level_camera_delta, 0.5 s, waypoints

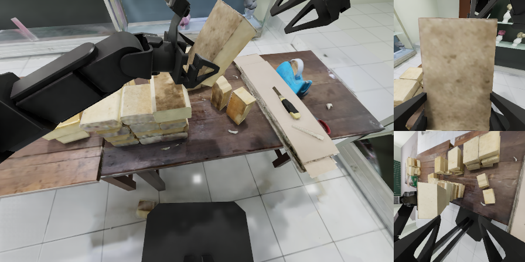R 187 146 362, -62 77 15, 77 56 31, 73. L 27 219 325, 87 29 39, 42 -5 -91, 80. Base. Camera 545, 2 86 51, 100 -2 0

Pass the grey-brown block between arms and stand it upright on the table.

R479482485498502504505 L520503494503506498498 B500500500
